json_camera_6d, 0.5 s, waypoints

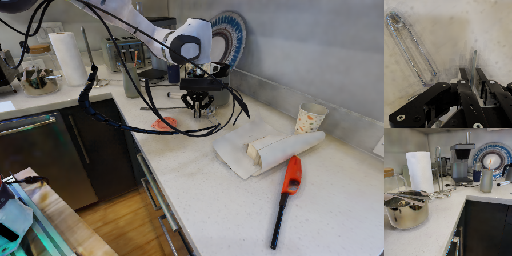R 22 -56 783, -1 83 55, -100 -4 5, 16. Camera 405, 0 -84 -55
{"arm": {"position": [0.022, -0.056, 0.783], "rotation": [-0.065, 0.551, -0.832, -0.998, -0.041, 0.051], "gripper": 0.016}}

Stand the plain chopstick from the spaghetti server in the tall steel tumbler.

{"arm": {"position": [0.021, -0.059, 0.778], "rotation": [-0.062, 0.548, -0.834, -0.998, -0.034, 0.052], "gripper": 0.000}}
